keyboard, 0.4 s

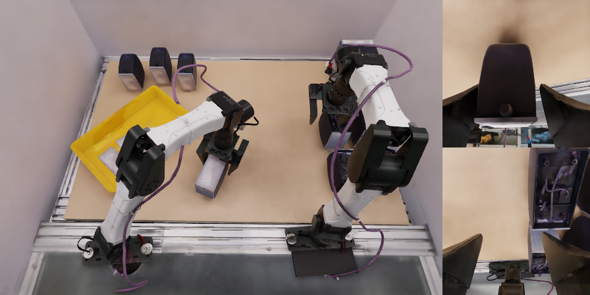R 323 689 467, 0 98 21, 100 1 -6, 85. L -18 762 344, -3 100 -7, 92 0 -39, 79. Camera 842, -1 88 47, 100 1 0

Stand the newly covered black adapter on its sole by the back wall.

R> d44 f2 w2 i1 x1 L> f2 w1
